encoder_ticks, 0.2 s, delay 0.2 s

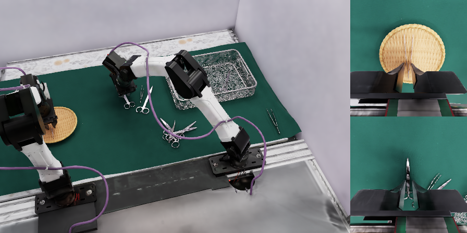R joints 43 136 108 -32 15 25, 420 49 22, 54 13 -83, 24 -97 0, 20. L joints 8 91 50 -25 1 2, 312 351 32, 41 5 -91, 11 -99 0, 21. Camera -510 49 1008, 60 -14 -78, -23 -97 0
2543,3590,3273,1685,2223,2336,20,2144,3085,2617,1762,2056,2076,21

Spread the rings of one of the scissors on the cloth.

2537,3476,3188,1706,2185,2278,20,2124,2973,2645,1735,2054,2077,21
